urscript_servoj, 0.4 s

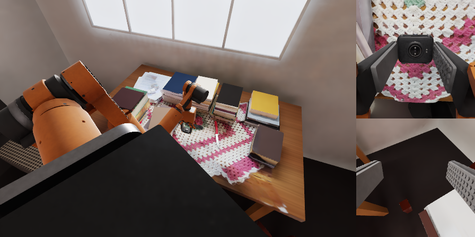R joints 112 -76 -87 -78 18 53 -8, 620 -397 123, 75 0 -66, 1 -100 0, 73. L joints -105 -97 83 -100 11 110 -19, 438 465 96, 6 3 -100, 47 -88 0, 43. Torso joints 60. Base. Head 50 49. Camera 31 46 868, 42 51 -76, 77 -63 0
servoj([1.9574, -1.3297, -1.5188, -1.3661, 0.3056, 0.9255, -0.1332]) # right
rq_move(0) # right
servoj([-1.8263, -1.6948, 1.4495, -1.7458, 0.1861, 1.9199, -0.3315]) # left
rq_move(105) # left
set_torso([0.060])
set_base([0.000, 0.000, 0.0000])
set_head([0.8748, 0.8494])

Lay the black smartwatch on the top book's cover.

servoj([-1.8267, -1.6501, 1.4744, -1.8156, 0.1339, 1.9966, -0.2876]) # left
rq_move(255) # left
set_base([0.000, 0.000, 0.0002])
